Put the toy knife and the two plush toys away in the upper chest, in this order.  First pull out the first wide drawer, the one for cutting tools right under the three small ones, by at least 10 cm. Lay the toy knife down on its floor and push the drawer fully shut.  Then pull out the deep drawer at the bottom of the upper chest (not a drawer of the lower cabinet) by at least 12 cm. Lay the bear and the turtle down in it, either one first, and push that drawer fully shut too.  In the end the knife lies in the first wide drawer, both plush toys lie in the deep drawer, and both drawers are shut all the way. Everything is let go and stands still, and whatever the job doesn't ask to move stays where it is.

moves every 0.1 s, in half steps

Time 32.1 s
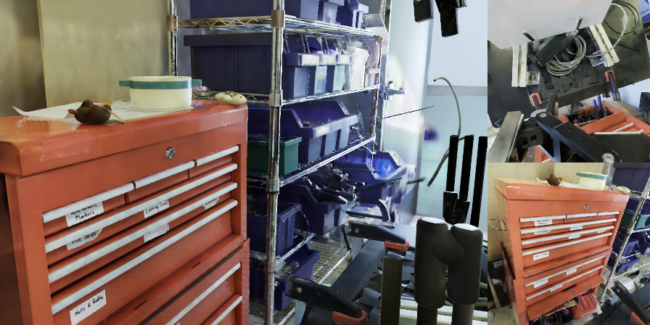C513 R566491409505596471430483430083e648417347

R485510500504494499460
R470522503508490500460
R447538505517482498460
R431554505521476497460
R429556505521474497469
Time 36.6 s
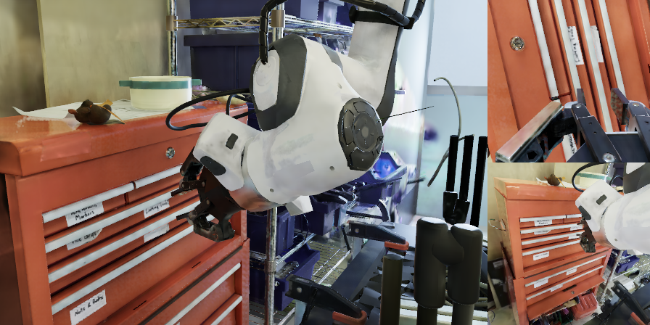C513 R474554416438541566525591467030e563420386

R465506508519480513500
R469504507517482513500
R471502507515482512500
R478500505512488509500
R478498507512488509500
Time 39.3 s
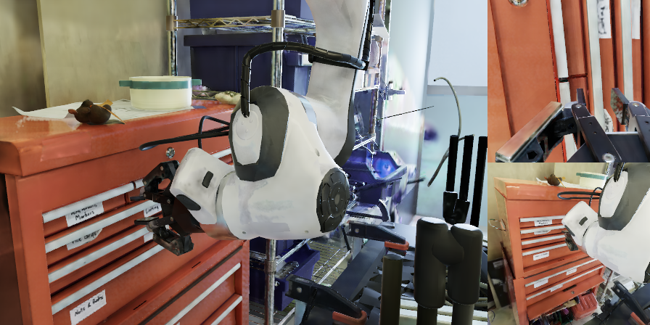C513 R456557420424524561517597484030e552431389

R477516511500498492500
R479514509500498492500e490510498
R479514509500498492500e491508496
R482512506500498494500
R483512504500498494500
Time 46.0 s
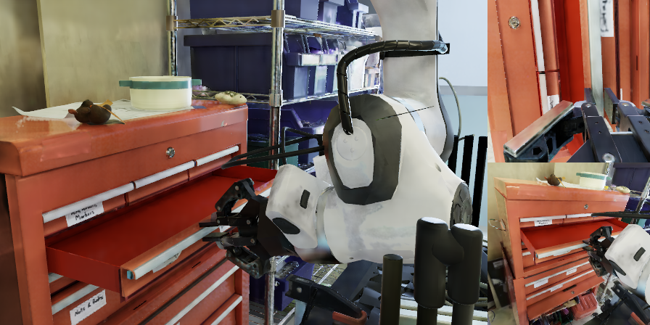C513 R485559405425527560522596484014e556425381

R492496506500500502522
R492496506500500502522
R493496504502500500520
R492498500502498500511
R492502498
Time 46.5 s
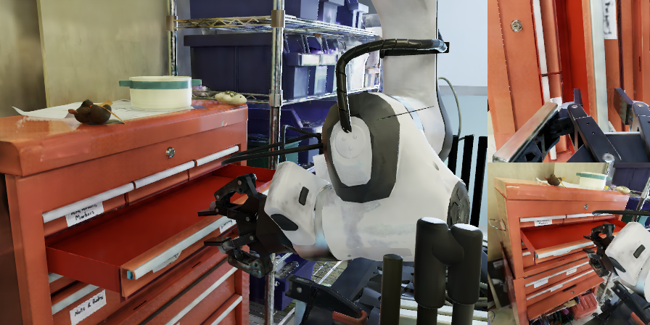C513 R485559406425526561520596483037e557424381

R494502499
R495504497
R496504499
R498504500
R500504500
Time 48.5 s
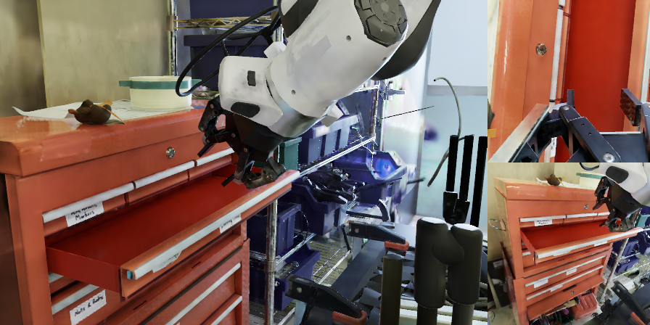C513 R487538418452561564566572480050e587407378

R475444558490504448500
R478446556490504448500
R481446557488502450500
R486438571487496460500
R492428589487490468500
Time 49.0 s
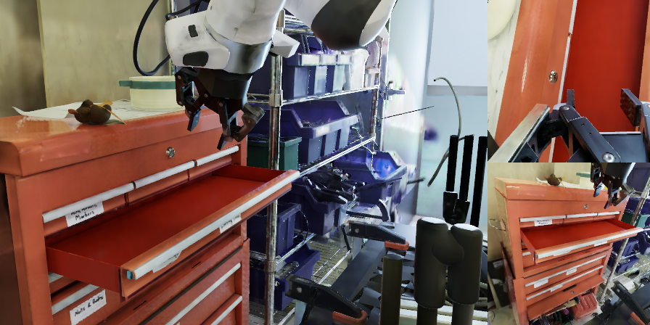C513 R484528432476575561586546476050e589407380

R504420608487486478500
R512414615485482486500
R518410616483480494500
R524410616483478496500
R520418600484480496500
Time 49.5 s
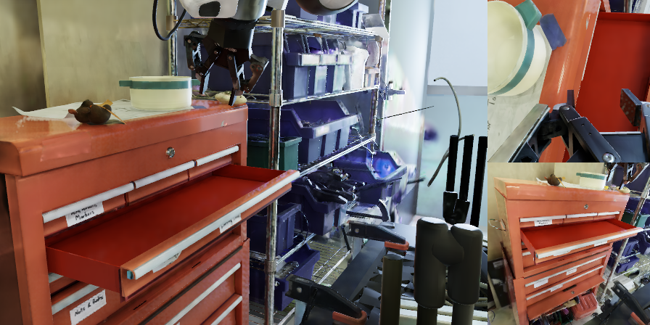C513 R488514456480583553593534483050e594406382

R513428586488482499500
R504438573488484499500
R497458545491488502500
R489466551491488502500
R483472560490488499500
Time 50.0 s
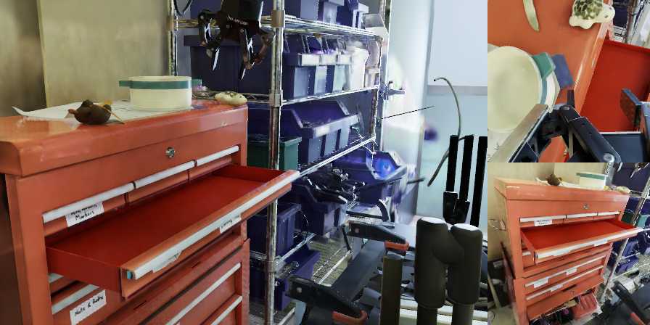C513 R491505470478586547595530490050e596406383

R477472575488486499500
R476480564490490499500
R466490568490490498500
R456498569489490495500
R447500579487488495500
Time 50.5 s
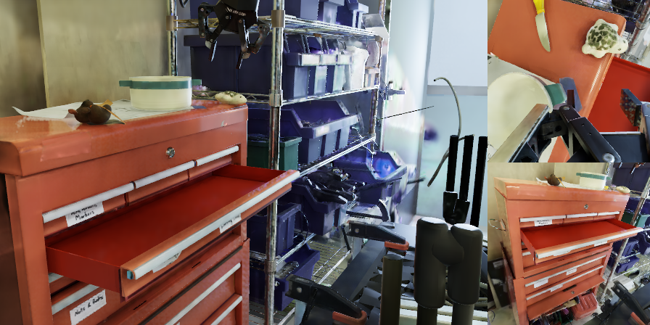C513 R489501483477588541596527496050e592408388

R452502566488492497500
R447504569488492497500
R443506570488490497500
R437504579486488497500
R443504562488492499500
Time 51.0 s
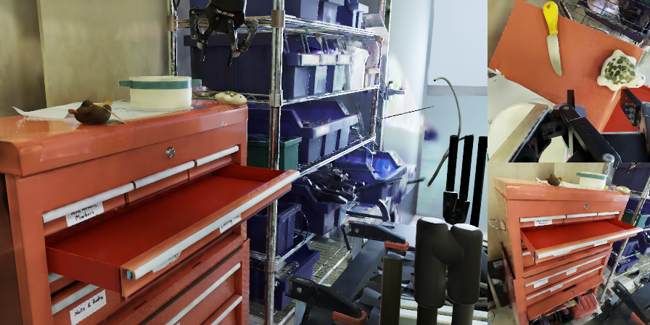C513 R483501497478591536597523502050e583413397

R440506565488492499500
R436506566488490499500
R431504576486488499500
R439504561487490501500
R439506561487490503500
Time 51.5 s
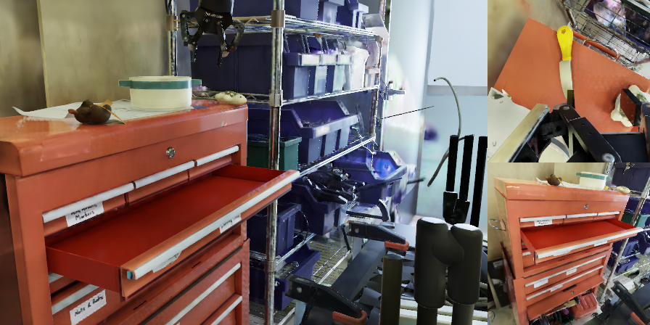C513 R477502510480593532598519507050e575421407

R441506553487492503500
R442504549487492503500
R446502544487492503500
R448502534489494503500
R455502522488496505500
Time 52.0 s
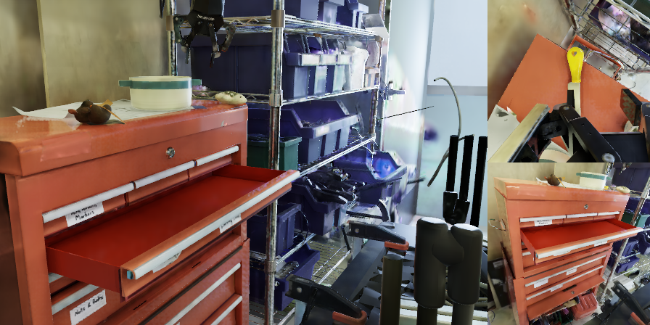C513 R472502519482594528598516511050e569430415

R459502514490496506500
R462502511490496506500
R467500510490496506500
R467500508490496508500
R469500509490496508500
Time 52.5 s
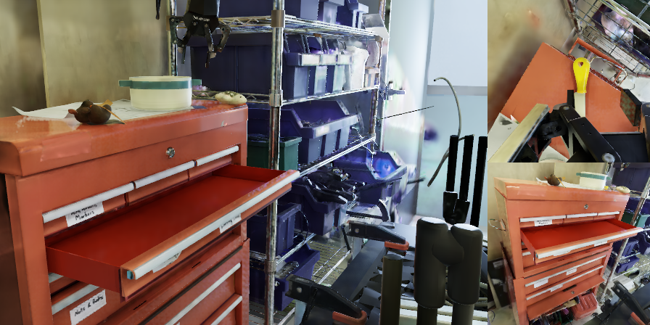C513 R470502523482595527598515513050e566436419

R469502509490496508500
R470502503490498508500
R472502497490498508500
R475502492490500508500
R476500488490500508500
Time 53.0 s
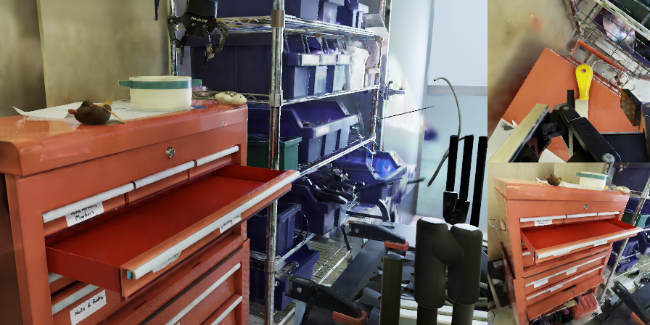C513 R468503525482595526598515513050e564440422

R479500486490500508500
R481500487492500508500
R484500490492498506500
R491500494
R497500497
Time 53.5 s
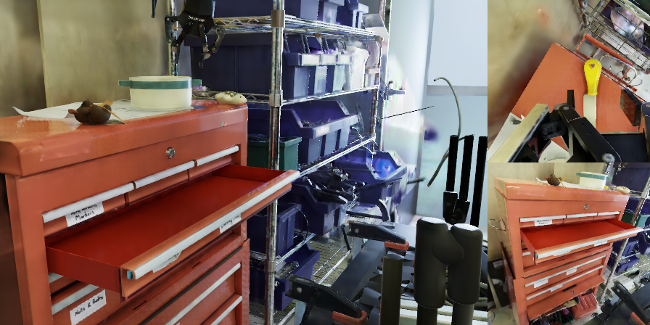C513 R466503524479595522597519513050e564442423

hold
hold
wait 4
R494514509504502501500
R487530519507502504500
R483552525507504506500
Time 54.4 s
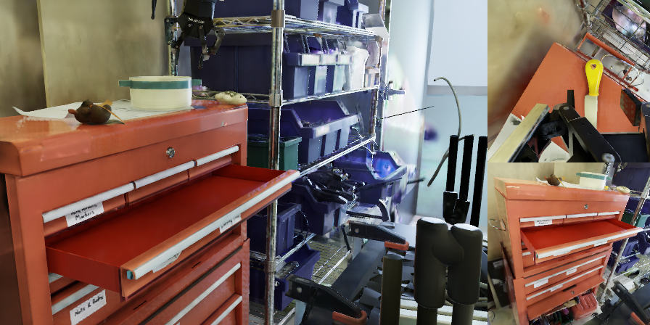C513 R465504524478595522597519513050e564443423

R482566529507504506500
R485560525505504503500
R491552520
R492540515
R493532513504504501500
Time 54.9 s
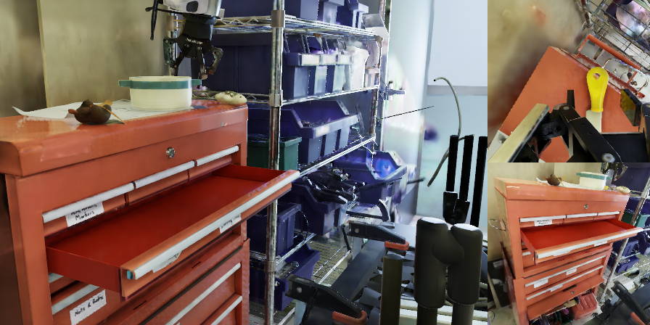C513 R464515526478595522597520513050e562447426

R495526511
R495522511
R495520511
R495516511506504501500
R495516511506504501500
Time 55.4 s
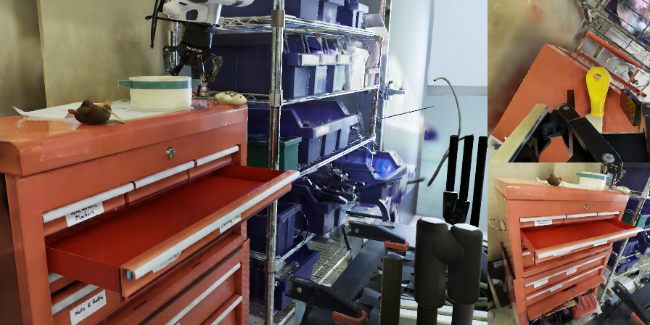C513 R464520526478595521597520513050e562449426

R495516511506504500500
R497516512506504500500
R497512512506504501500
R495506513508504502500
R497502512508504502500
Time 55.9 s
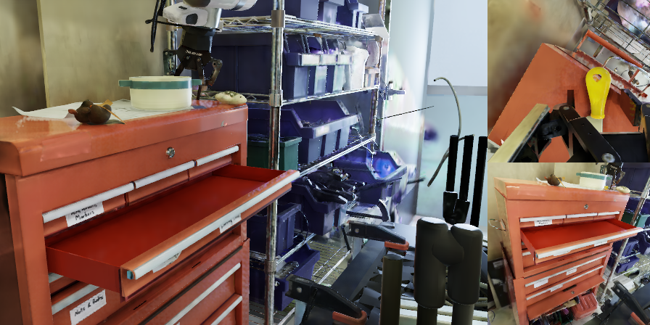C513 R464521526478595520597520513050e561450427

R497504512506504500500
R498504510506504500500
R498504510506504500500
R498504510506502501500
R499504506
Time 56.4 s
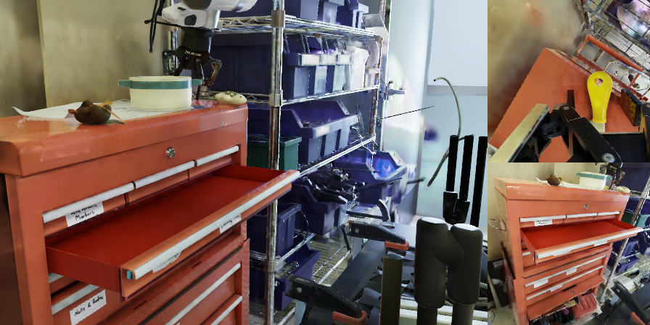C513 R463521528478595523597520512050e561450427

R501504502
R504504499
R503504497
R503502495
R503502495
R503502495
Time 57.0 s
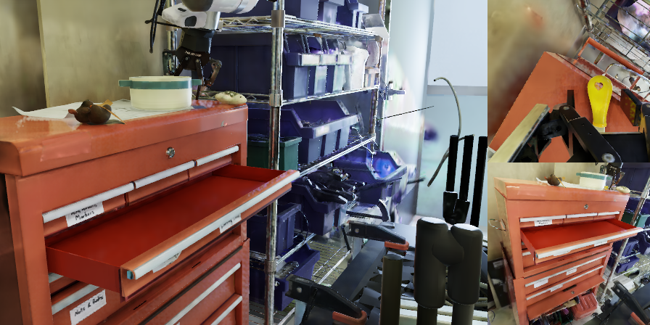C513 R463521528477594524597520512050e561450427

R503502495498500500460
R503502495498500500460
R502504492498500500460
R498504491498500500463
R497504489498500500473
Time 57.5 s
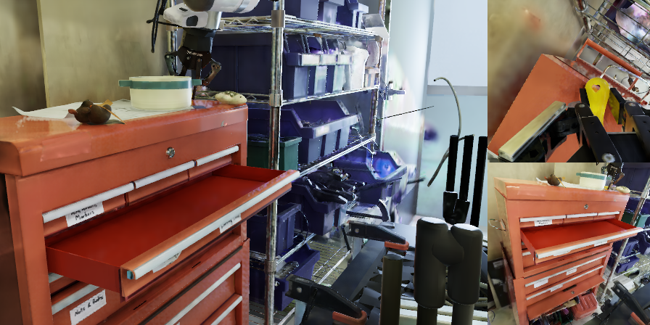C513 R464521529478594524597520512025e562450427

R497504489498500500476
R497504489498500500476
R497504489498500500476
R497504489
R497504489
R497504489
R497504489
R497484487
R499464487
R501422486
R509380490500500500490
R532352479500504498490
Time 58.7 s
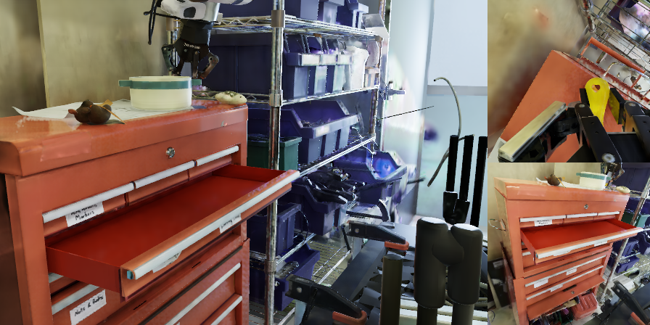C513 R462514527476594524597521512025e563447426

R551340468502508499490
R571382448500512498490
R587428431499514496490
R597466419497514495490
R583484434499512496490
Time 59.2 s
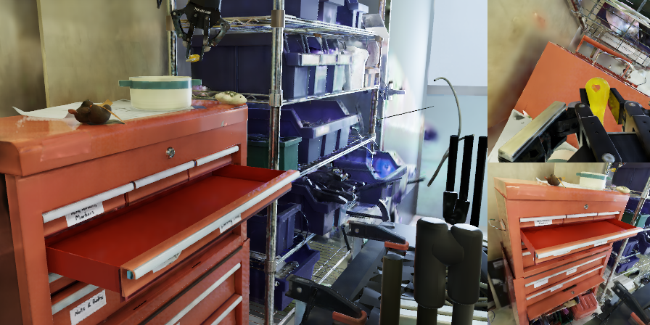C513 R471498519478594526598521506025e571431418

R585488435500512498490e556412425
R586484435500514498490e557418422
R591482432502516500490
R576476443502514500490
R577474441501514502490
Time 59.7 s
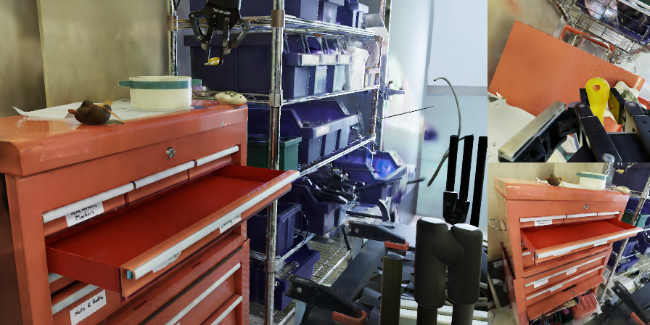C513 R483500508482595526598519499025e579419408

R577472439501516502490
R582474436501518502490
R569472449503514503490
R571472448503514503490
R573472448503516503490
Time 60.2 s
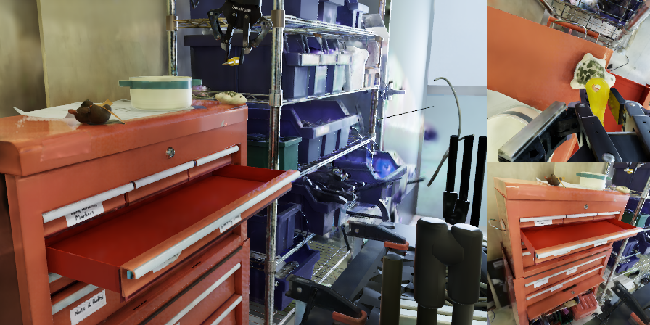C513 R495500497484595527598519491025e588411397

R578472443504516501490
R565470455506514501490
R557484453505516503490
R554498450505518503490
R553514443505520503490
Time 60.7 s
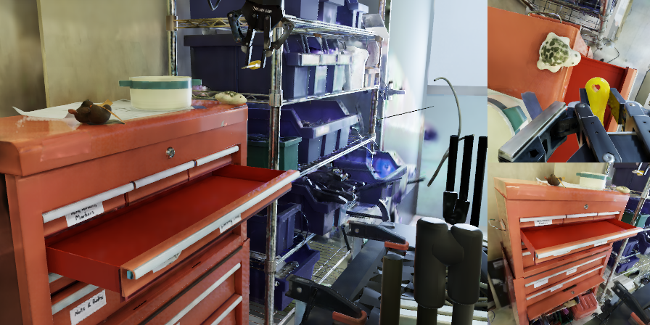C513 R506503485488595528597518482025e595407388

R539506460505516503490
R520518468505516503490
R503530478505516505490
R490546481505518505490
R486536490503514505490
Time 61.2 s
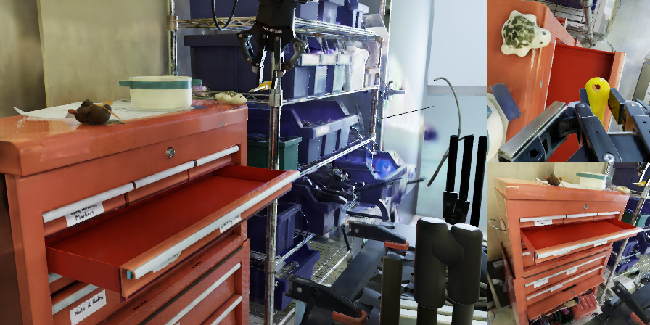C513 R510513476491595530595518473025e597406384

R479542495503514503490
R471550499503514503490
R465562499503516503490
R466550506503514505490
R465552508503514505490
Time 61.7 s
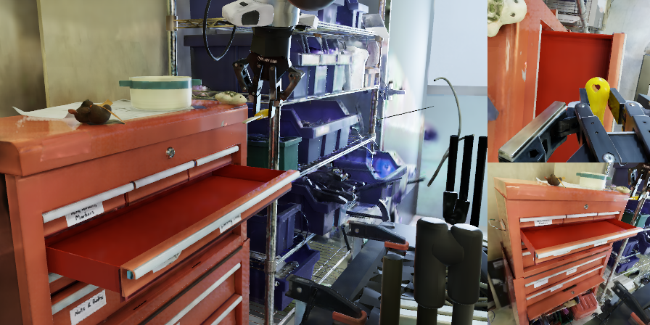C513 R508526470493595530592518466025e593407388

R465554508503514505490
R462562505503516503490
R465550508503514503490
R462554511503514503490
R461558515503516503490
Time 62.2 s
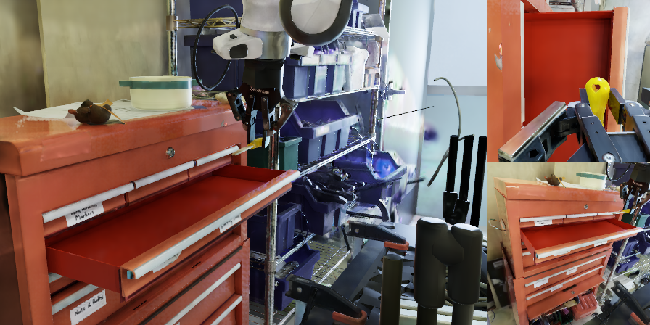C513 R506540465496595530589517459025e587410393

R462558519505516503490
R458566529505512503490
R455566538505508503490
R458546545505506503490
R458540551505504503490
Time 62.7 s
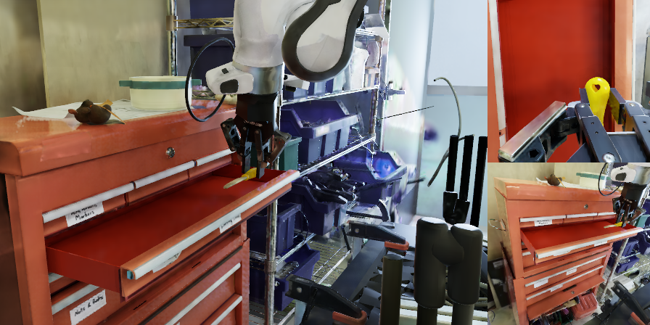C513 R503554462497596529587517454025e579415399

R460532554508504502490
R462528554508504502490
R462524554508502502490
R464518553508502502490
R466514553508502502490
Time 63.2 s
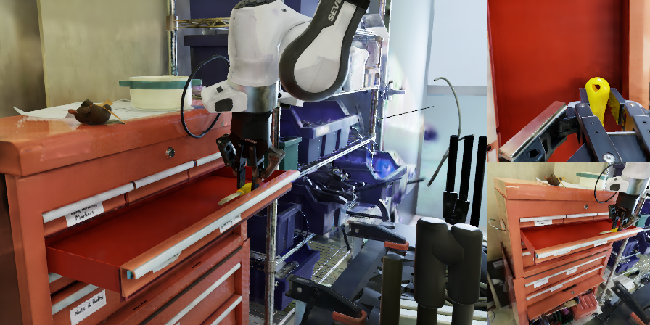C513 R501561463497596529587517454025e574419403

R468508552508502502490
R468506552508502502490
R471506550508502502490
R471506550508502502490
R473502551508502502490
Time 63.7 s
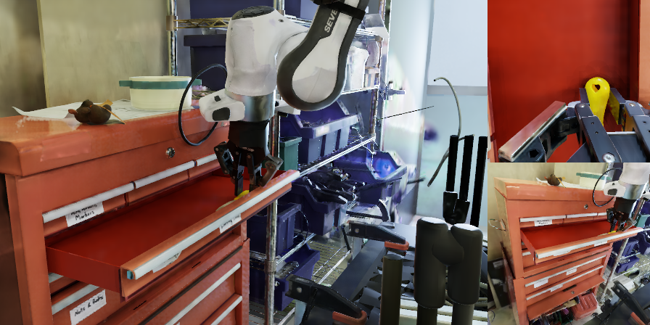C513 R500565463496596529587517454025e572422405

R473496549508502502490
R476492547508502502490
R476492546508502502490
R478492546508502502490
R478492546508502500490
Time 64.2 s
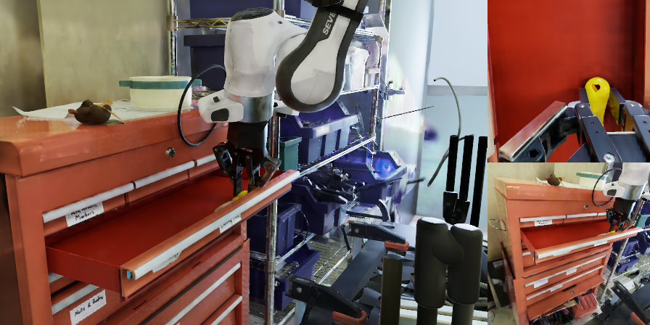C513 R499565465496595530587518454025e571422405

R479492542508502502490
R481492534506502501490
R485494527
R489494518
R496496509
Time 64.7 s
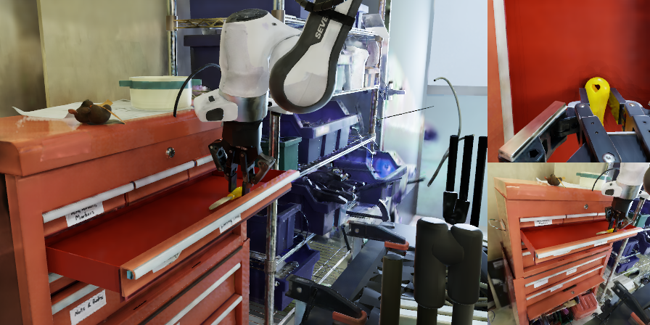C513 R496565470495595532586520454025e569424406

R500496502
R502496499
R505498497
R505498497
R505498497
R505498497
R505498497
R505498497
R505498497
R505498497
R503498497
R503496497
R503496497
R503496497
R503496497
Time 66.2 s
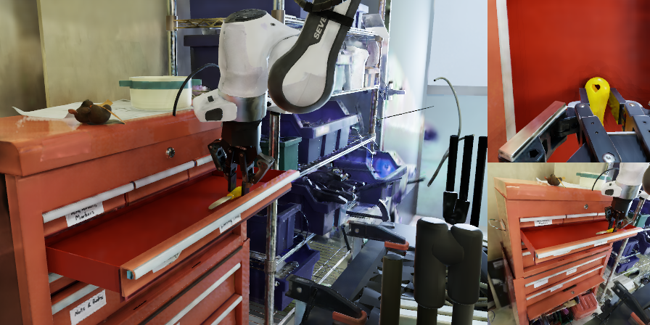C513 R496565470496595532586520453025e569424406

R501496496500500500514
R500496498500500500512
R500498498500500500512
hold
hold
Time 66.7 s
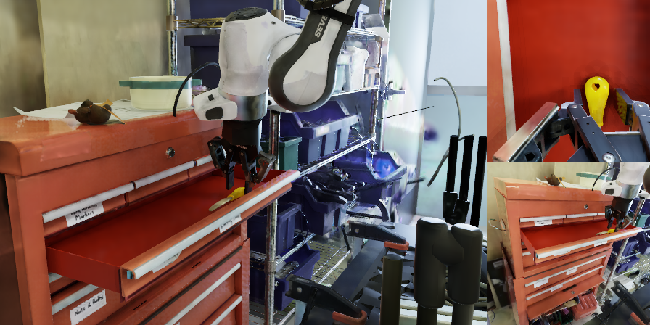C513 R497564470496595532586520454037e570423406

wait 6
R500482500
R502464499
R507424496
R515392491
R540404473502504499464
R565428456505508497464
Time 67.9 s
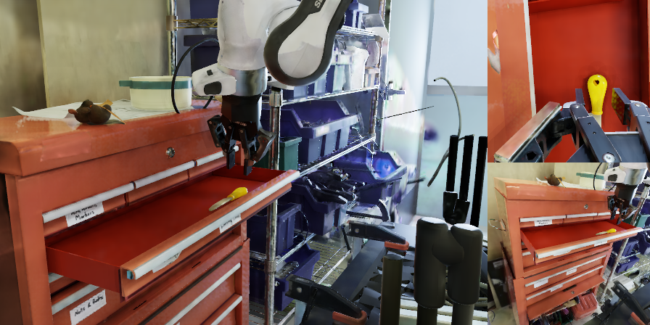C513 R498551469497594534585520452028e576417401

R583458441507512496467
R591482434509516496477
R591490434511516497486
R590494436511518497500
R567492455509512498500
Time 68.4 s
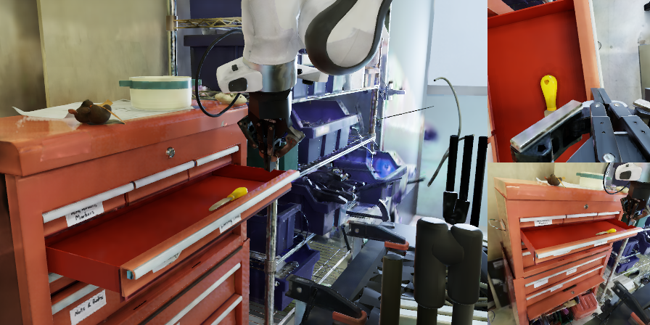C513 R513549457504592538581520445000e584411392

R556504456511514499500
R552518455513518499500
R552530449515520498500
R530550454515520498500
R507564463513518497500
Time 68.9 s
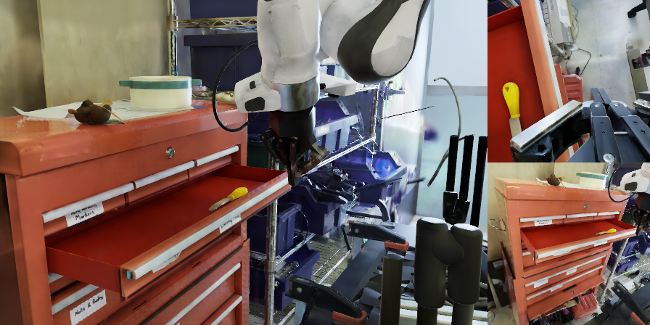C513 R523554447511589544574522437000e586409389

R489562477511514499500
R473558493510510502500
R461550507511506507500
R447534522513502514500
R441524530516500518500
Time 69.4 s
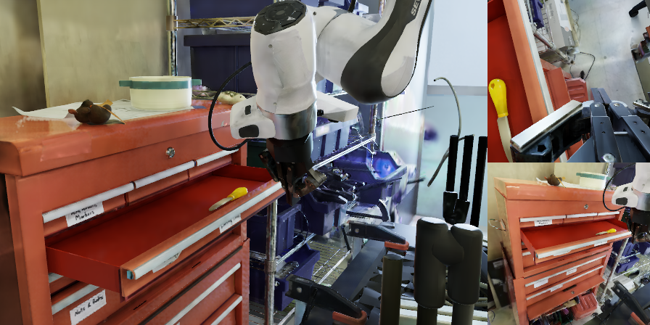C513 R521561444511586550570529435000e579412390

R436514533515498522500
R434512533514496524500
R423514536515494529500
R414518538514494533500
R402522543516494535500
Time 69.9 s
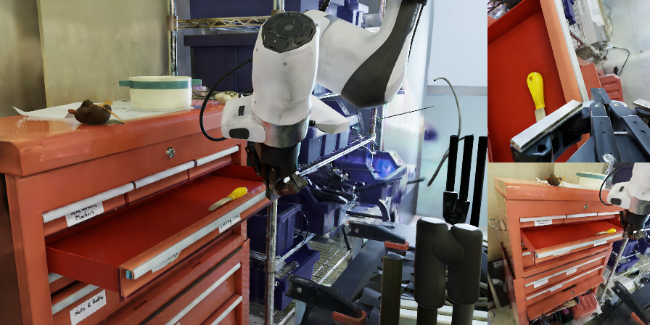C513 R511560450497579561564548441000e575415392

R395528548517494537500
R398526544514494533500
R393528547516492533500
R389528548519492532500
R400528543518494527500
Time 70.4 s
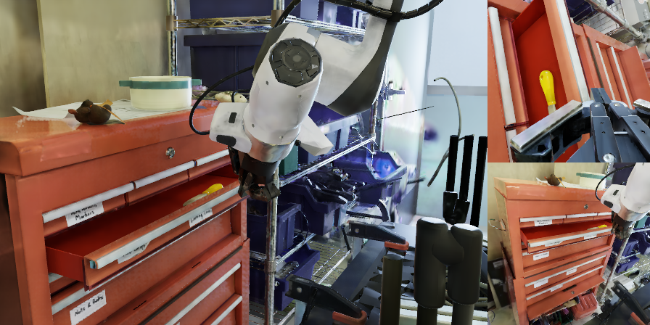C513 R498561457480569570554567449000e568419394

R400528543518494527500
R400528543517494529500
R408526537513494522500
R417526533508494517500
R425524528504496509500
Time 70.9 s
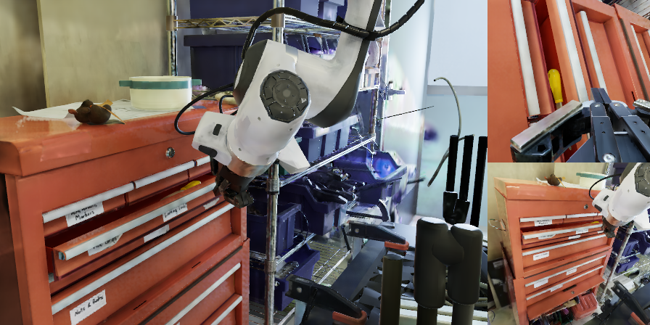C513 R486562463470559575544578456000e561425397

R429520527503496505500
R443518521
R448518518
R450518516
R453518515
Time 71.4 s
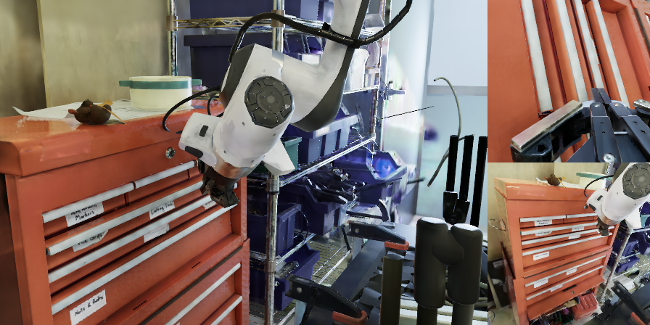C513 R480562466468557576542580458000e558428398

R460518513
R460518511
R462518511
R460518511
R460518513497496495500
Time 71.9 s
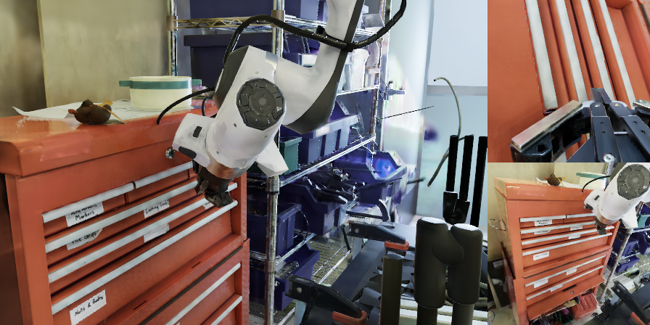C513 R477562467469556576542580458000e557430399

R460516513499496498500
R460516513499494498500
R460516513499494498500
R460514513499494498500
R460514513499494498500
R460514513499494498500
R460514513499494498500
R460514513
R460514513
R474514506498490501500
R488514497499486504500
R515514483499480510500
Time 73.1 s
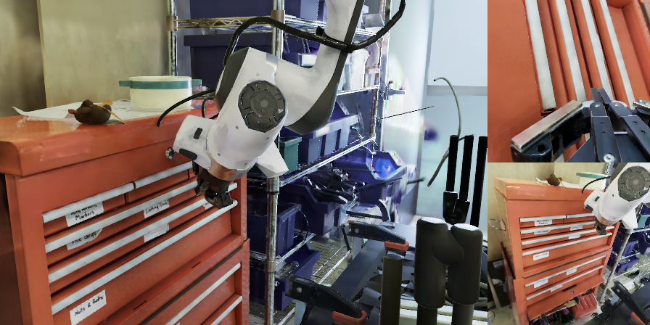C513 R477563467466556576543581459000e557430399

R541514469498476516500
R554512466497478514500
R550524449496478516530
R536534433498474518530
R521536433499476518526
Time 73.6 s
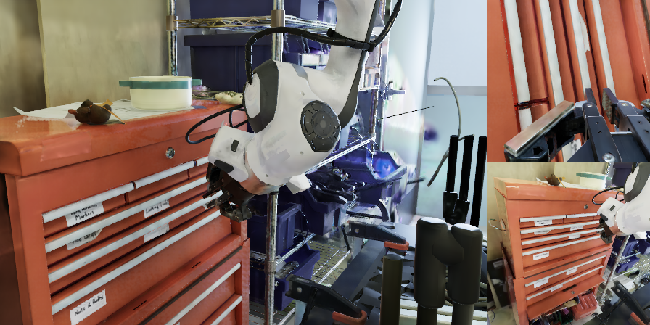C513 R482567460449551569539585466017e559428400

R504548429498476516518
R490554434498478516509
R482560442499480514500
R486558459498486510500
R482556473497488505500
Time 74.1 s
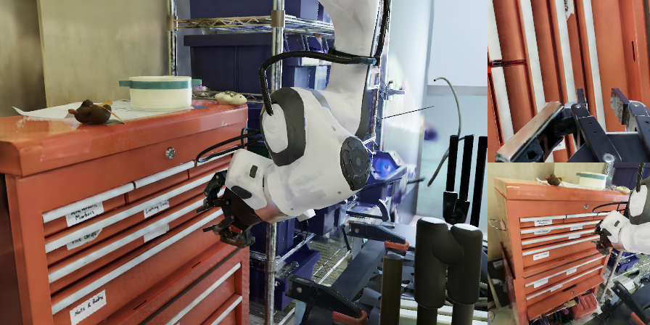C513 R480572448436545562534589471031e556431400

R477550484497490505500e465540508
R473544491497490503500e466540504
R472542495499492504500
R475540500500494502500
R478538505
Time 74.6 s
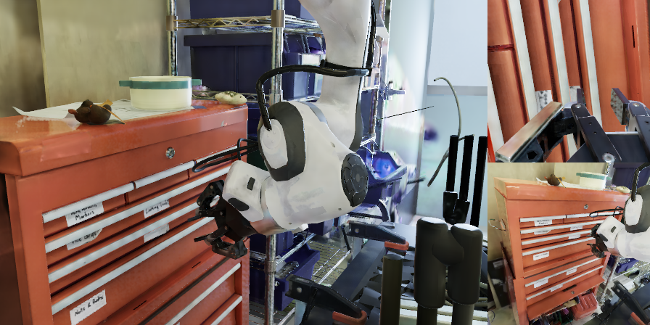C513 R476575446432543559532590472031e553435400

R479536509
R480532514
R480532514
R485532511e475526492
R492534508497498495500e476524490
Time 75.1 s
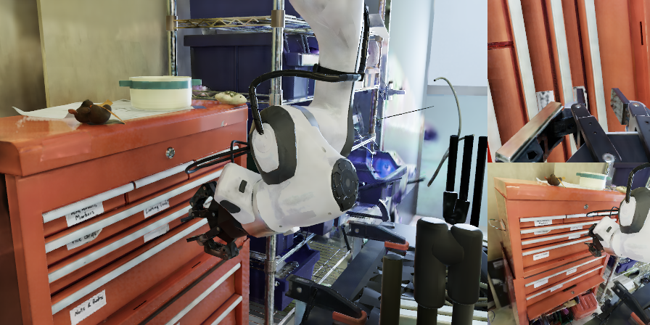C513 R473576448431541560531591472031e551437400

R497534503498498493500
R498534500496498493500
R501532502496498493500
R503532505496498493500
R503528505
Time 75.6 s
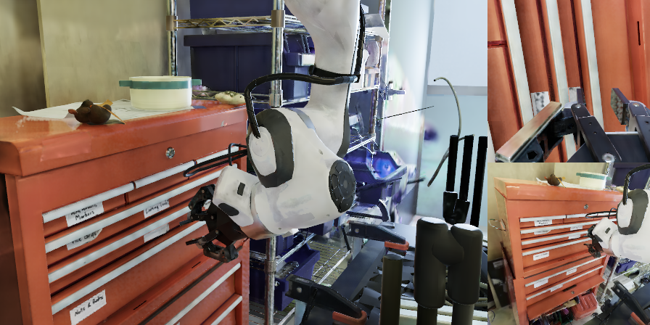C513 R473578448432543559533590472031e550438399

R500520502
R498512500
R497504497
hold
R500494498
